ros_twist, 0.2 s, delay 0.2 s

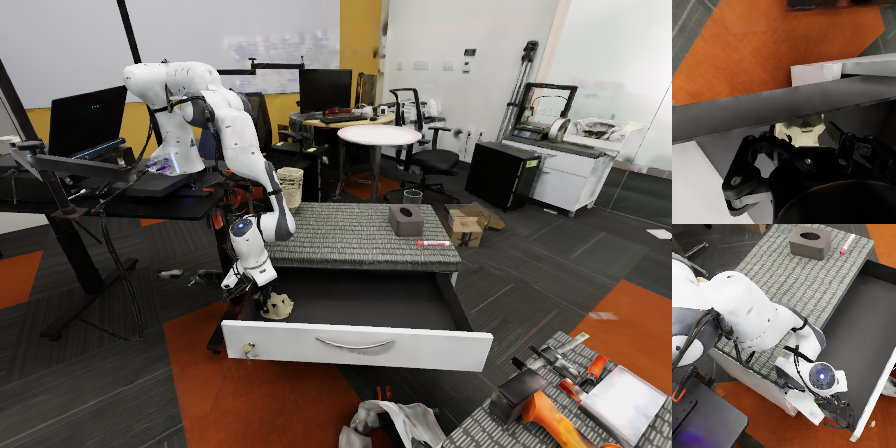R 448 -309 -152, 10 15 -98, 1 99 15, 88. Camera 817 -1062 598, -15 87 -47, 99 17 0

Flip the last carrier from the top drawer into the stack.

twist: {linear: {x: -0.003, y: 0.002, z: -0.002}, angular: {x: 0.00, y: 0.00, z: 0.00}}
gripper: {position: 0.088}
